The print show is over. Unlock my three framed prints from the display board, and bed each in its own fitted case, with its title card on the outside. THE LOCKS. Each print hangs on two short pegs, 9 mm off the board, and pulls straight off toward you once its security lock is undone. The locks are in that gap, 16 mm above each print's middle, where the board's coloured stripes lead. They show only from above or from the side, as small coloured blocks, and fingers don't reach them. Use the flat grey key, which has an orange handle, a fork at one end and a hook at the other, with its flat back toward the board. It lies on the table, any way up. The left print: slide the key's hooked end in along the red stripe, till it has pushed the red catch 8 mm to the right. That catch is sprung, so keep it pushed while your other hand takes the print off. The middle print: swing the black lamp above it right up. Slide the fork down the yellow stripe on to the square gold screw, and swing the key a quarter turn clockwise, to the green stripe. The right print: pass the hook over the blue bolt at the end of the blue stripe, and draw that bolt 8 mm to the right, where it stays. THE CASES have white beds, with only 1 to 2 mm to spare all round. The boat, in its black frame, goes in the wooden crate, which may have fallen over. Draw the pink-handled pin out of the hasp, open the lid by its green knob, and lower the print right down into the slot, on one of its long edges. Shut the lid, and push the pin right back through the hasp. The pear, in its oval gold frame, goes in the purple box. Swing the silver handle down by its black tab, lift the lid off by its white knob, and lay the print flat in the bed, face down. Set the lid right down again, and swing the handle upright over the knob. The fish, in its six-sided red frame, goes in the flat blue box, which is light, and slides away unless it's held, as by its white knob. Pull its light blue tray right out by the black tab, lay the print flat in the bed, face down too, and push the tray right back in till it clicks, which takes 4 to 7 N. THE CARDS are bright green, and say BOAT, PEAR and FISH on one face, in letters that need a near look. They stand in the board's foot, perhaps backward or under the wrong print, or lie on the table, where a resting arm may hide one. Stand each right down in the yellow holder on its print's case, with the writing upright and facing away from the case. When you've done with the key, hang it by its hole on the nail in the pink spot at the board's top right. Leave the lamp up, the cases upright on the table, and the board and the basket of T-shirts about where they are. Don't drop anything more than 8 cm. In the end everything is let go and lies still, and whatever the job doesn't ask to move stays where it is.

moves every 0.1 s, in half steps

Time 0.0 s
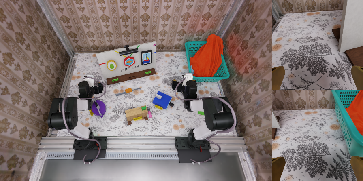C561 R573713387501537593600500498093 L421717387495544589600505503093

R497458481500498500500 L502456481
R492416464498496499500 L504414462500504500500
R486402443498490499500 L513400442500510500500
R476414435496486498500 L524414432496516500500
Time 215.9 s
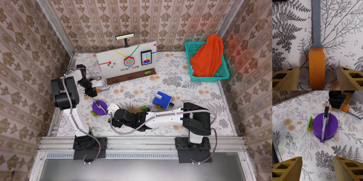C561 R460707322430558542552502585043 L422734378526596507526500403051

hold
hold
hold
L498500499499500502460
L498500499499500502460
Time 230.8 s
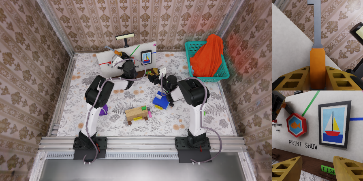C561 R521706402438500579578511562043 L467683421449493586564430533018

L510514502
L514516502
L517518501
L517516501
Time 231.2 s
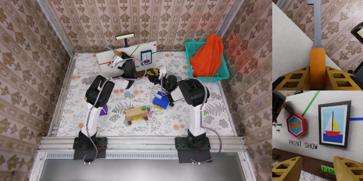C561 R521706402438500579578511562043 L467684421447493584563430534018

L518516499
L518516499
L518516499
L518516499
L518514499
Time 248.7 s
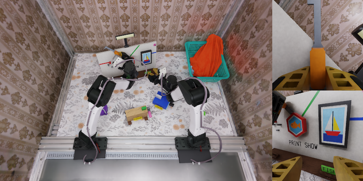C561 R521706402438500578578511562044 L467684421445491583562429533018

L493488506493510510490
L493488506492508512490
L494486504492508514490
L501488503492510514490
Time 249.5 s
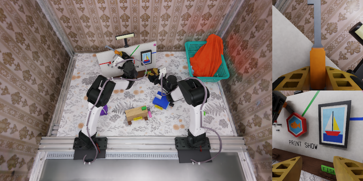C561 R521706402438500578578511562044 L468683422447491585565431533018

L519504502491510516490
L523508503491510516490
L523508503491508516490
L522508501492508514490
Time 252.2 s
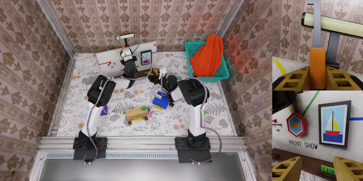C561 R521706402438500578578511562044 L478678426468483593594480529018

L522506499491504529490
L519512497494504524490
L515514496493502521490
L517516497493502521490
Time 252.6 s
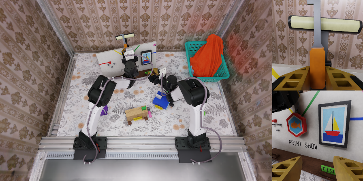C561 R521706402438500578578511562044 L480677427473481594596492526018

L517520497491502525490
L519522497490502526490
L512522497491502520490
L507522494492500512490
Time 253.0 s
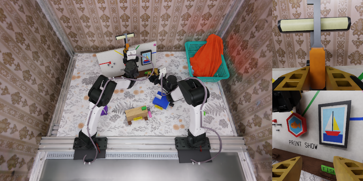C561 R521706402438500578578511562044 L483677427477480595597502524018

L502522495493498506490
L501522494494498504490
L501522494495498502490
L501522494495498502490
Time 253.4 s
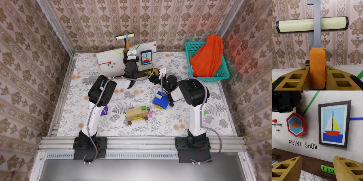C561 R521706402438500578578511562044 L483677427478480595597504524018

L498522495495496502490
L498522495495496502490
L498522495495496502490
L498520495495498502490
L498522495495498502490
L498520495495498502490
L498520495495498502490
L498520495495496502490
L498520495495496502490
L510520498491500516490
L519518502486502531490
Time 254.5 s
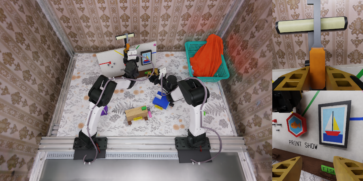C561 R521706402438500578578511562044 L484677427479480596597506523018

L529520504483506543490
L532520506482508551490
L534524506480508555490
L534526508479506556490
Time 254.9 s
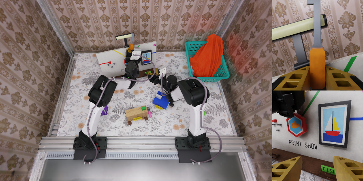C561 R521706402438500578578511562044 L489678428488480597595528517018

L532530507479506558490
L530532507479506558490
L520528504481502542490
L518518504486506536490
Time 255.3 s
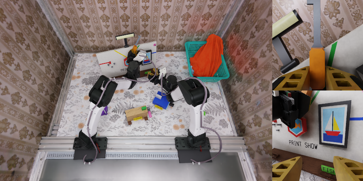C561 R521706402438500578578511562044 L493683428494487599584553511018

L516510503491508531490
L516512503491508531490
L514514502489506530490
L512514503489506530490
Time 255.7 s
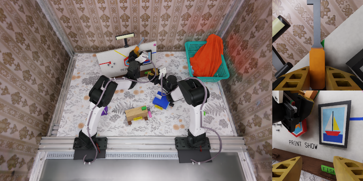C561 R521706402438500578578511562044 L495685428500490600575566507018

L512514503489506530490
L510512502489506524490
L505508502491504516490
L501504503492502508490
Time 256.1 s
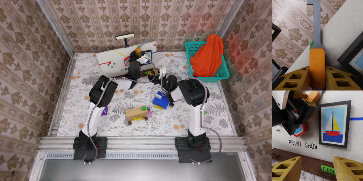C561 R521706402438500578578511562044 L497686428503493600567574503018

L499502502492500503490
L497500503494500499490
L497500503
L497500503
L497500503
L497500503
L495500502
L497500503
L497500503
L497500503
L495500502
R515496524498492495500 L498492505497500492490
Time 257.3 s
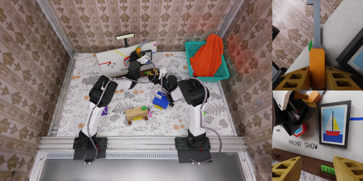C561 R521706402438500578578511562044 L497687428503493600566575503018

R534494548495484491500 L499484508501502487490
R541490564494476489500 L500478511504502482490
R547490571491470485500 L507470514504502482490
R536502562486464483500 L516464518504502482490
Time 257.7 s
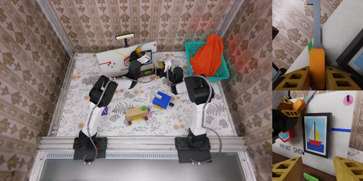C561 R530701414433501575574507566044 L498686429503494600566575503018

R524516550482460481500 L522458519504502482490
R509532524482468486500 L539440521503502484490
R496546500481476489500 L551428527504504486490
R487546485483484495500 L553426528506506487490
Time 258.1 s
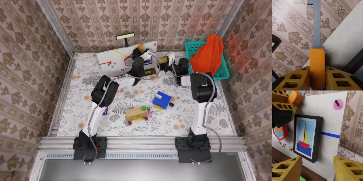C561 R535700420426508567567506574044 L504682432501495600568573503018

R485534489488488497500 L544434524504508491490
R487522494493492497500 L515440505506502492490
R489518495495492498500 L492432492507496490490
R490514498495494498500 L495434461504500491490
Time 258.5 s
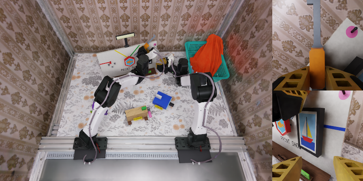C561 R534703419424511564565508576044 L511681432505497600567574499018

R494506499 L503434434496506494490
R495498502 L509436416492510494490
R496496500 L512436409488514497490
R497496501 L498420416490512493490
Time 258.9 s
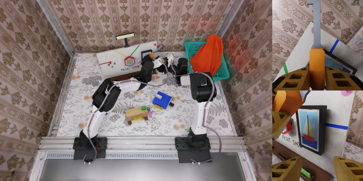C561 R533704419423512563564509576044 L521690416517514598558578479018

L467386431495506487490
L451356467508496477490
L444352499517488472490
L445366520520486474490
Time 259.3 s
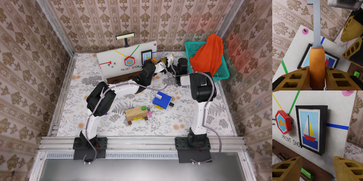C561 R533704418423512563564509577044 L522688407523523595555578468018

L447384520519484476490
L457384494512492479490
L463384464506496481490
L473388442500502485490
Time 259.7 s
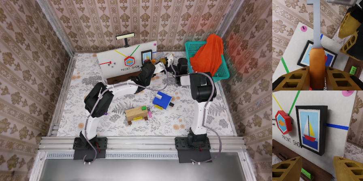C561 R533704419423512563564509577044 L520687403524527593553577464018

L490402428494508489490
L498424425489512491490
L491442437487510494490
L487456440484510497490
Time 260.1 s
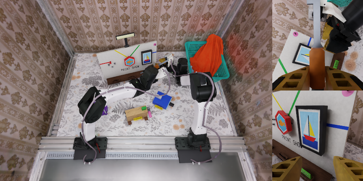C561 R533704419423512563564509577044 L525685389532538587547573451018

L490458439482510496490
L489452445485510494490
L495450441485512494490
L498452440483512495490
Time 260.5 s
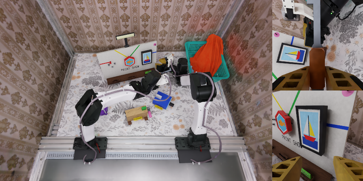C561 R533704419423512563564509577044 L527690378538553576536567436018

L496450450487510494490
L501452448485510494490
L505446450484512491490
L506434461488508488490
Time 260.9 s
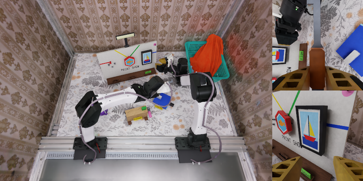C561 R533704419423512563564509577044 L529697365540567562523558422018

L513432460488510488490
L517436457486512487490
L515440465488510488490
L517454462486512492490
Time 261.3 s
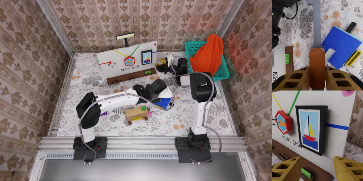C561 R533704419423512563564509577044 L532699355542576549514548413018

L521464461484514493490
L521466472486510492490
L525484469483512495490
L526500466478514499490
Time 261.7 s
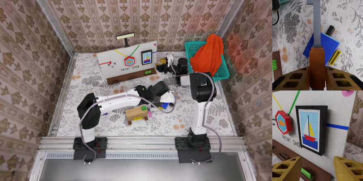C561 R533704419423512563564509577044 L534701346544582535504537407018

L525500474481514498490
L526506470480516500490
L529510469478518499490
L529502478484514497490
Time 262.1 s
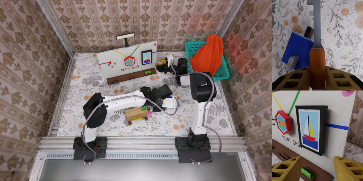C561 R533704419423512563564509577044 L537709337542589518494523403018

L531514479481518498490
L532520477478520499490
L532514486481518498490
L532522481480520500490
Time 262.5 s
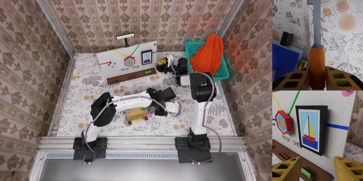C561 R533704419423512563564509577044 L541717331538592502485509402018

L532526477478524499490
L530520481481522498490
L518510493488516497490
L515494506497508492490
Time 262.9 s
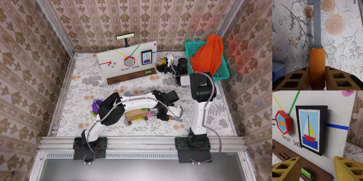C561 R533704419423512563564509577044 L543725325534594488476496403018

L514484517503504488490
L514486524505504489490
L511504525505502489490
L513516525507502490490
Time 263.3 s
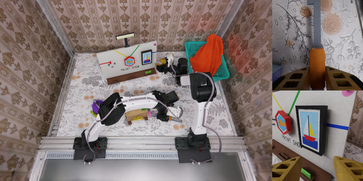C561 R533704419423512563564509577044 L543727325533593487476495403018

L513516525507502490490
L516514527508502488490
L520506529508502486490
L522502529509502484490
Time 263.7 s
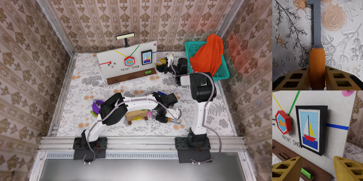C561 R533704419423512563564509577044 L542732324532594486475494403018

L522502529508502486490
L520500529508502486490
L519502530508500486490
L516506529508500488490
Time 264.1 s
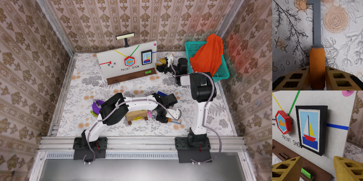C561 R533704419423512563564509577044 L544733324534593486475495403018

L514506528507500490490
L509504528508500492490
L508502527508500492490
L506502527507500494490
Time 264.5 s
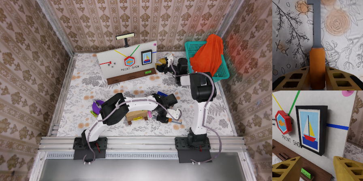C561 R533704419423512563564509577044 L544733325536593487475496403018

L503502528507500494490
L503502528507500494490
L501500527506500496490
L502500521
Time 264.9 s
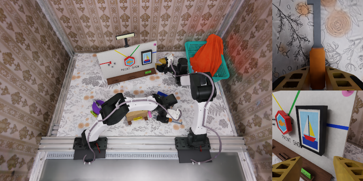C561 R533704419423512563564509577044 L545734325537592487473497404018

L501498518
L499498517
L500498515
L499498513
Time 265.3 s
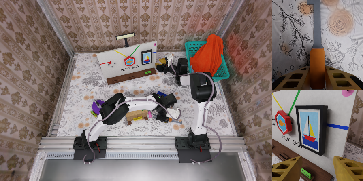C561 R533704419423512563564509577044 L545734326537592487473498404018

L500498509
L501498507
L503498503
hold
hold
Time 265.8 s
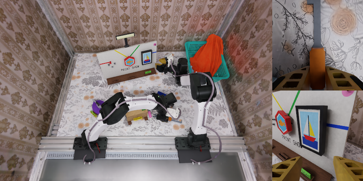C561 R533704419423512563564509577044 L545734327537592488473498404018

hold
hold
hold
hold
R504506471495496487500 L498496499500500500522
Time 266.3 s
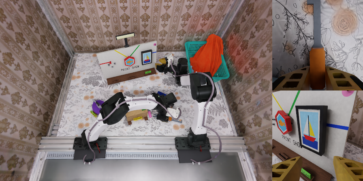C561 R533704418423512563564508577044 L545734327537592489474499404020

R509512440489494475500 L498496499500500500522
R509512436487494475500 L499496497500500500516
R510508417485490469500 L500494496
R514512410483488464500 L501492494
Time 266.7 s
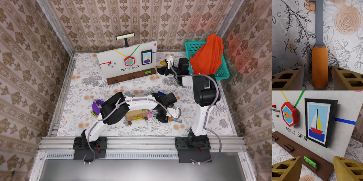C561 R534704411423523560562504578044 L545734328537592490474500403038

R513526416480490467500 L501492494
R513532416479492469500 L493464497
R512538418477492468500 L487434501
R513544407475492467500 L481406504
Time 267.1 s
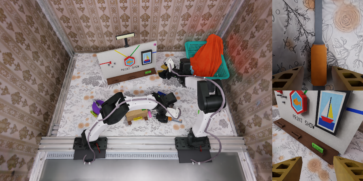C561 R535705402425537555560500580044 L544734328535593489475499403038

R508532423479492473500 L486404507499500493500
R509530416480490471500 L477406479511502490500
R509532410479490469500 L468418449521502487500
R511534402477490468500 L457436433527502488500
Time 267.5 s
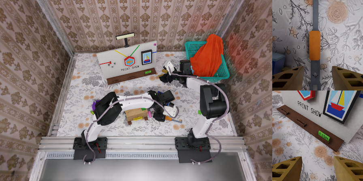C561 R537706394429550551557497582044 L537726325534594493475502403038

R512532394476488465500 L467442422531504485500
R514536390474488464500 L476444430535500480500
R515538393474490464500 L480446445536496479500
R516540389472490464500 L479444449537494477500
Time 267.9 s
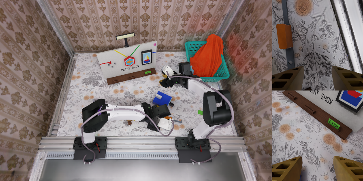C561 R537707384436563544552494585044 L529723311534594504470515406038

R518540385471488463500 L479442449537494475500
R521538389472490464500 L478446451535494476500
R522540381470488460500 L492452474525492478500
R525540373468488458500 L505458498516490479500
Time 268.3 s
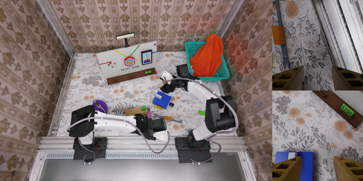C561 R538709373445576536547492588044 L525719302538591515468528410038

R523538388472490464500 L513466510510490483500
R529538381471490463500 L509470509507492484500
R533538377470490458500 L508470506505494485500
R530534388472492464500 L508470506505494485500
